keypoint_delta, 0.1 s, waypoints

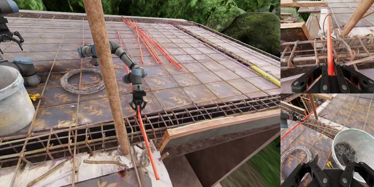R -703 371 756, 37 87 -32, -68 2 -73, 88. L 64 732 683, 14 78 -61, -98 0 -22, 21. Camera 796, 6 62 78, 99 -10 0

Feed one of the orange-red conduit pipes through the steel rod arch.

L500504500520500505480500496
